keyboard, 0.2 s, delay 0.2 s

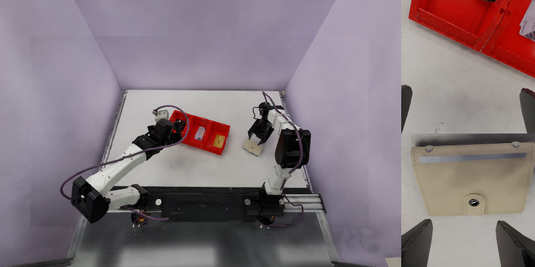R 310 893 494, 4 100 6, 79 1 -62, 51. L -151 784 454, 6 65 76, 98 -17 8, 88. Camera 969, 0 86 52, 100 0 0

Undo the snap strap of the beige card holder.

R> d1 w1 x1
